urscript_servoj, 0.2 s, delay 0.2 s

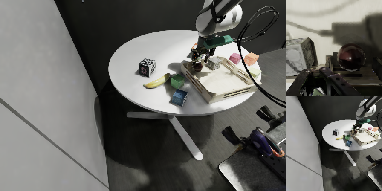R joints 1 40 -5 -102 5 141 5, 652 -45 62, 0 -1 -100, 18 98 -1, 70. Camera 146 532 534, 65 -26 -71, -43 -90 -7
servoj([0.0180, 0.6984, -0.0869, -1.7722, 0.0925, 2.4543, 0.0795])
rq_move(48)

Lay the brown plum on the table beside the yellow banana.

servoj([0.0081, 0.7591, -0.0741, -1.7530, 0.1061, 2.4993, 0.0672])
rq_move(47)
